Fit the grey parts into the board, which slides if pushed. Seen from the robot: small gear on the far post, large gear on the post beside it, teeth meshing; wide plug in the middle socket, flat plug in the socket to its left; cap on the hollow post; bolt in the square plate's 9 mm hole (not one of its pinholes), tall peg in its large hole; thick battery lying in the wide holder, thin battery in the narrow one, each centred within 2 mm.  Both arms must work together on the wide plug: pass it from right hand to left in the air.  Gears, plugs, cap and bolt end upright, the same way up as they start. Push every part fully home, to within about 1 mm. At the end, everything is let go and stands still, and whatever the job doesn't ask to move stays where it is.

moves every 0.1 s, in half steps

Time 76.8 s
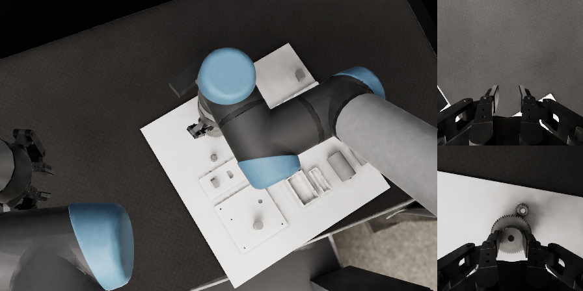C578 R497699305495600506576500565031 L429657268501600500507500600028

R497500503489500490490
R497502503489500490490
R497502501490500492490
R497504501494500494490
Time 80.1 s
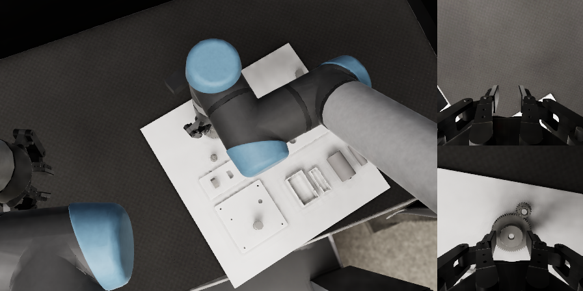C578 R497703305500600500576500565042 L429657268501600500507500600028

R521464507502544501484
R527462509502554501490
R532464511502560501500
R535464510502562501500
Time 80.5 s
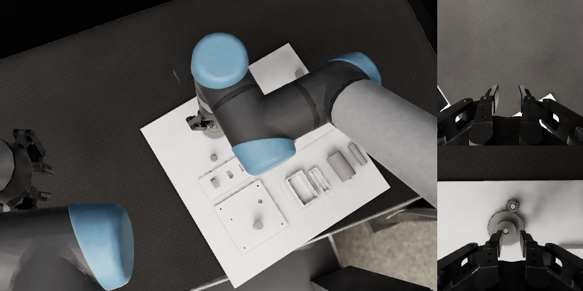C578 R499699305500600500588500548025 L429657268501600500507500600028

R537466510500564500500
R537468510500564500500
R539468511500564500500
R539470509502564501500
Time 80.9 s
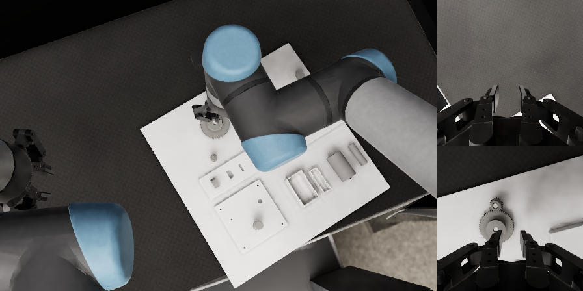C578 R503696306501600500596499527025 L429657268501600500507500600028

R539470509502564501500
R539470509502564501500
R539470509500564500500
R539470509500564500500
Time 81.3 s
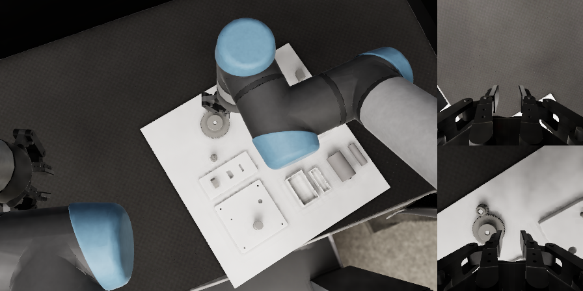C578 R508693307501600500600499497025 L429657268501600500507500600028

R539470509500564500500
R539470509500566500500
R539470509502566501500
R539470509502566501500
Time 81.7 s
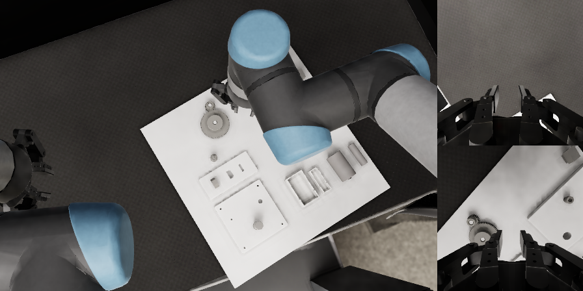C578 R512690308501600500596499471025 L429657268501600500507500600028

R539470509502564501500
R541470510500564500500
R541472510500564500500
R541472510500564500500
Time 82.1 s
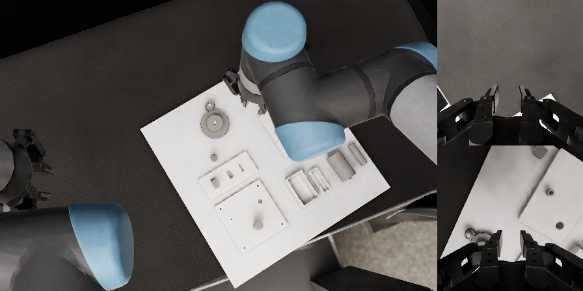C578 R516687309501600500585499447025 L429657268501600500507500600028

R532476507500550500500
R521482505500534500500
R514486503502520501500
R508490501502510501500
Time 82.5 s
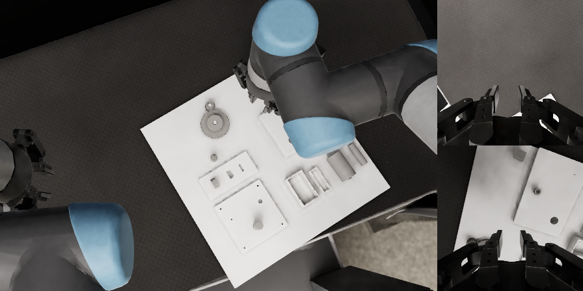C578 R519686310501600499575499434025 L429657268501600500507500600028

R506492502
R504494501
R503494503
R501496503
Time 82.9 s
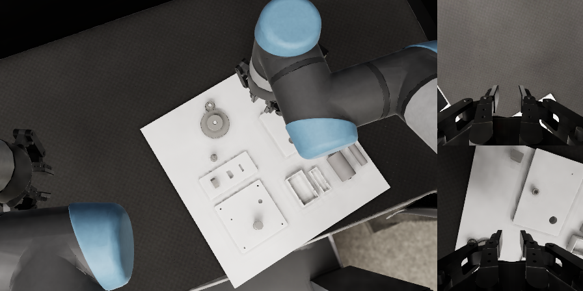C578 R520685310501600500574500433025 L429657268501600500507500600028

hold
hold
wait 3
R540528512
R614574526
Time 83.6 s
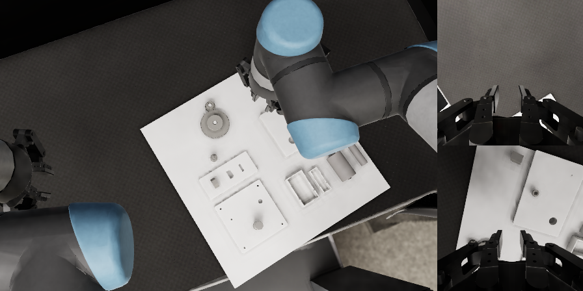C578 R521685310500600501574500433025 L429657268501600500507500600028

R653598529
R636588523
R599564514
R556540504
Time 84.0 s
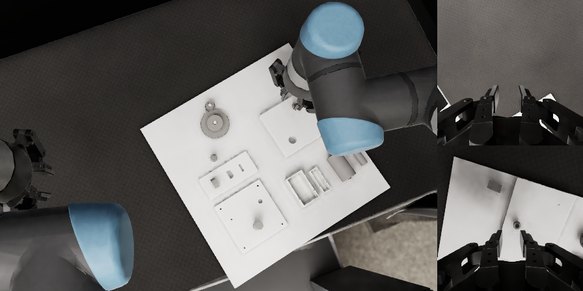C578 R537695314500600501574500433025 L429657268501600500507500600028

R527522501
R513514500
R507508498
R503506499
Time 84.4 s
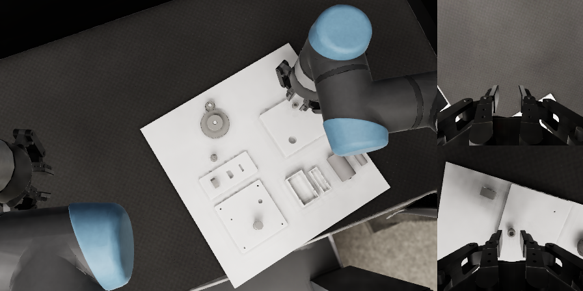C578 R539696314500600501574500433025 L429657268501600500507500600028

hold
hold
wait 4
R498508499
R497530501
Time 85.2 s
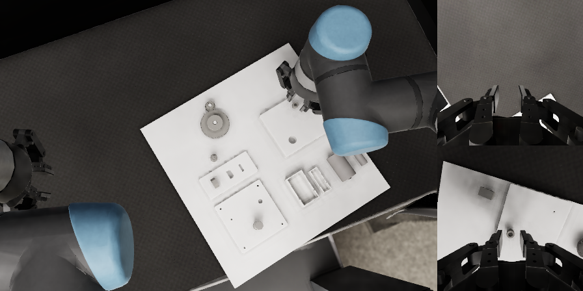C578 R539697314501600500574500433025 L429657268501600500507500600028

R497540501
R498536499
R498526499
R499516497
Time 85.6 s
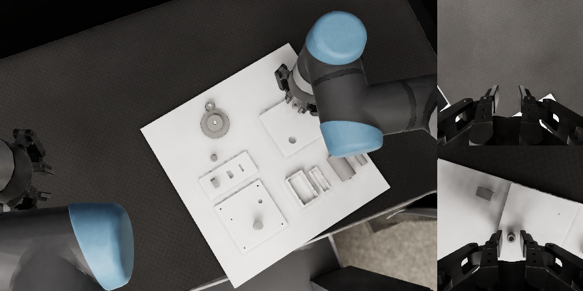C578 R539701314501600500574500433025 L429657268501600500507500600028

R499508497
R499504497
hold
hold
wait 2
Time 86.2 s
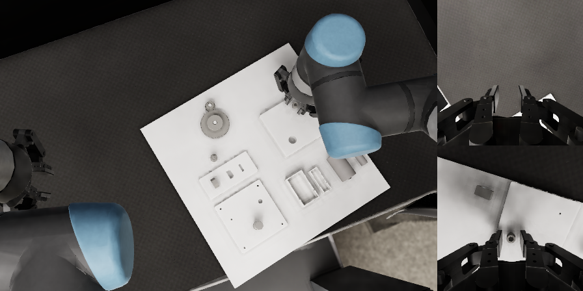C578 R539702314501600500574500433025 L429657268501600500507500600028

R500500500500500500475
R499500502500500500475
R499500502500500500475
hold
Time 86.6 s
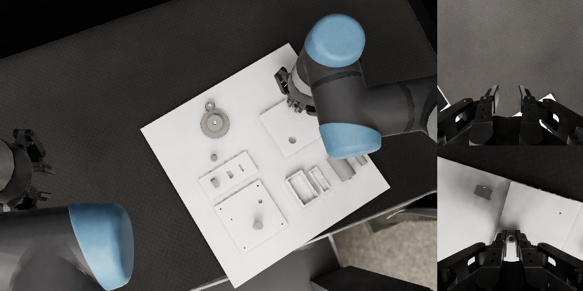C578 R539702314500600500574500433012 L429657268501600500507500600028

R499500502500500500488
R500500500500500500489
R500500500500500500489
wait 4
R500496500
R499490502
R500484500
R500476500
R499468502
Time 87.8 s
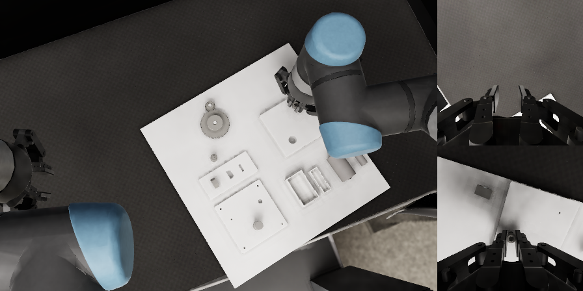C578 R539702313501600500574500433011 L429657268501600500507500600028

R499460502
R486438468494500494490
R473418432489500488490
R459402397483500482490
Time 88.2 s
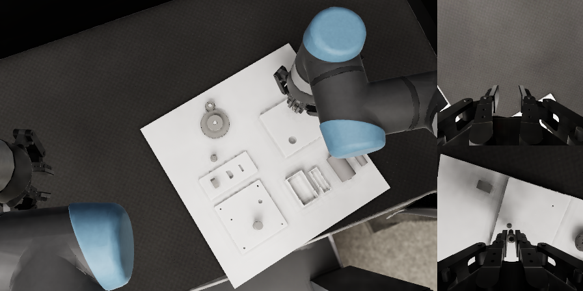C578 R538695310502600498574496433011 L429657268501600500507500600028

R450394373481500476490
R444390359479500474490
R458414388484500480490
R456414386484500480490
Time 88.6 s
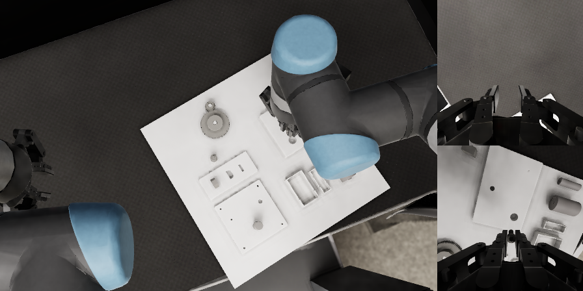C578 R531684295512599489573484434011 L429657268501600500507500600028

R470436420490500486490
R479454444493500489490
R489470469497500495490
R494482485
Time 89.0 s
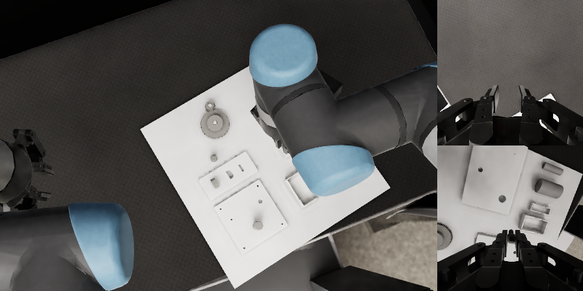C578 R528679287517597485572478434011 L429657268501600500507500600028

R498488493
R501490498
R500492500
R501494503
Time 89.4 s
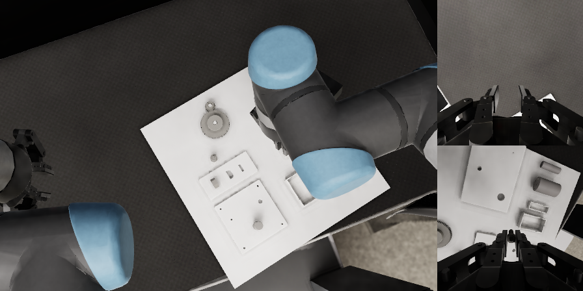C578 R528678286517597485572478434011 L429657268501600500507500600028

R501496503
hold
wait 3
R485532476
R456592418497500501490
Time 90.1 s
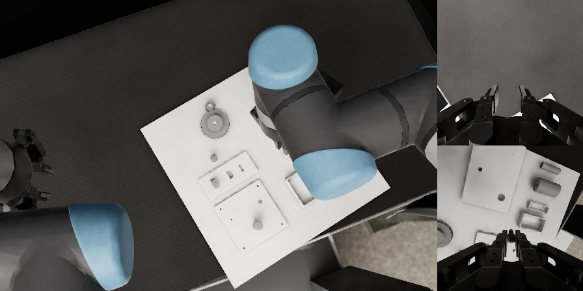C578 R528678286517598486572478434011 L429657268501600500507500600028

R435646355495502503490
R441636364
R448628360
R468588401
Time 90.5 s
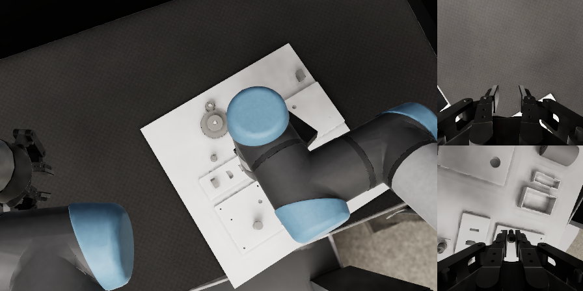C578 R521693271516598484572478434011 L429657268501600500507500600028

R481558432
R491534459
R495520477
R498512487
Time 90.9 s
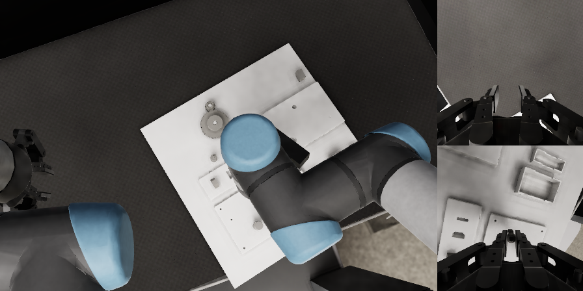C578 R519697265515597484572478434011 L429657268501600500507500600028

R499510491
R498508493
R499504496
hold
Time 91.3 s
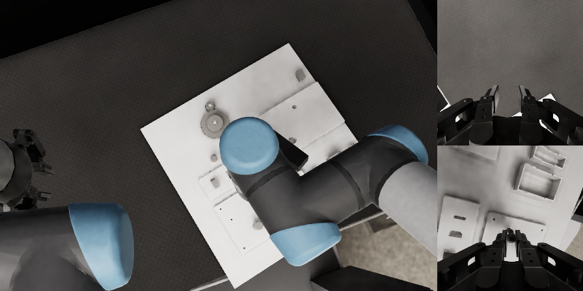C578 R519698264516597483572477434011 L429657268501600500507500600028

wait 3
R499502502
R499506502
R499508502
R499510502
R500510500
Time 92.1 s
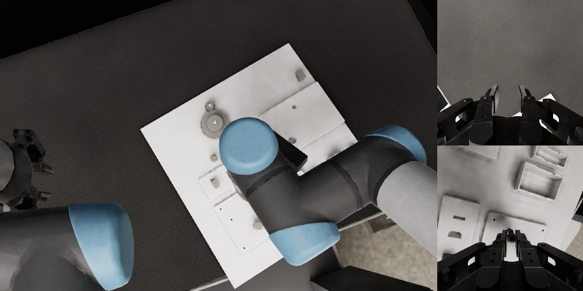C578 R519699264516597483572477434011 L429657268501600500507500600028

R500508500
R500506500
hold
hold
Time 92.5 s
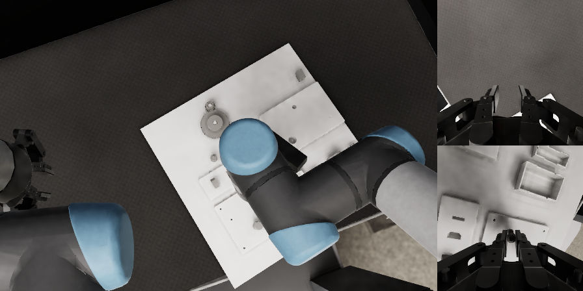C578 R519700264516597483572477434011 L429657268501600500507500600028

R499502502
R497502503
R497502503
R496502505
R497502503503500505490
R499502502508500509490
R502500501511500512490
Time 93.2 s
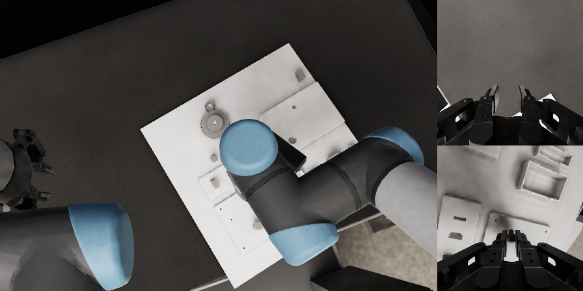C578 R518701264514598484572479434011 L429657268501600500507500600028

R503500499514500515490
R503498499515500518490
R503498499515500518490
R503498499512500515490
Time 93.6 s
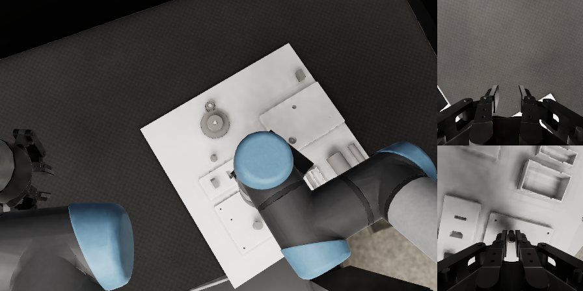C578 R519701264509599489573486433011 L429657268501600500507500600028

R503498499512500515490
R503498499512500515490
R503498499514500515490
R503498499513500513490
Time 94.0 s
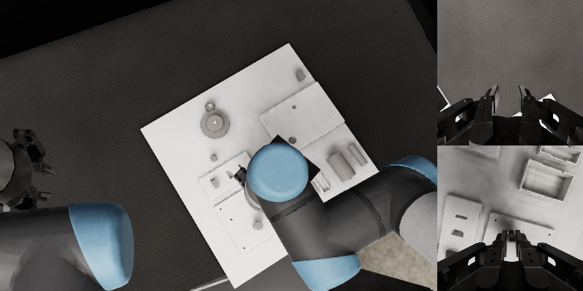C578 R519701264503600494574494433011 L429657268501600500507500600028

R503498499509500510490
R502498501506500506490
hold
hold
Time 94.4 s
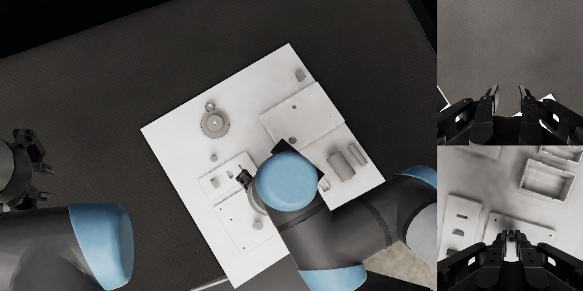C578 R519702264500600498574499432011 L429657268501600500507500600028

R502496501
R500496500
hold
hold
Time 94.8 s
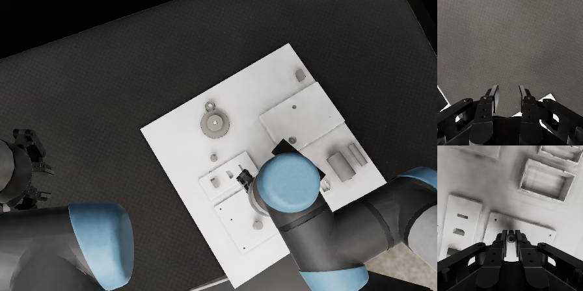C578 R519701264499600498574500433011 L429657268501600500507500600028

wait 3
R502504501
R502508501
R502508501
R500510500
R500508500500500500514
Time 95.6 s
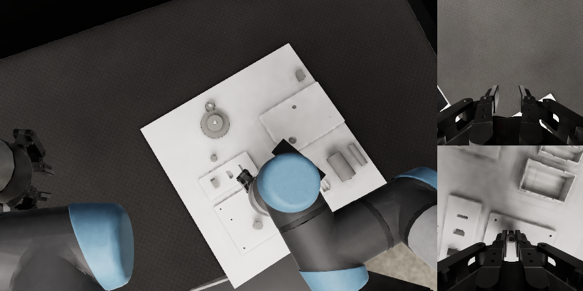C578 R519702264499600498574500432011 L429657268501600500507500600028

R500504500500500500512
R500502500498500499512
R500502500498500499512
R500488500
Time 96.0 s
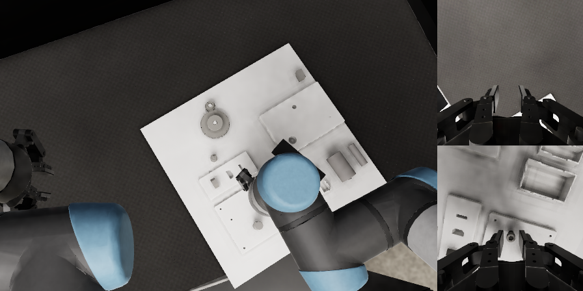C578 R519702264499600498574500432023 L429657268501600500507500600028

R500474500
R509458505500484500500
R516448510502466501500
R526444515502452501500
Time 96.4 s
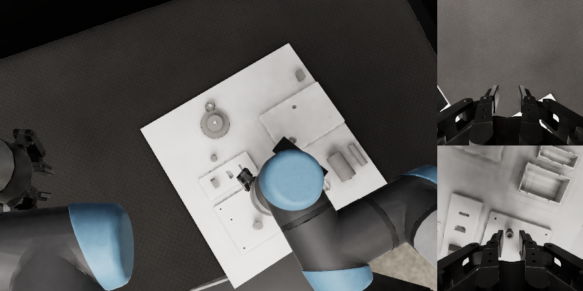C578 R520698264499600498577499437023 L429657268501600500507500600028

R535444520502440501500
R543446523502436501500
R549448525502434501500
R552450526503432499500
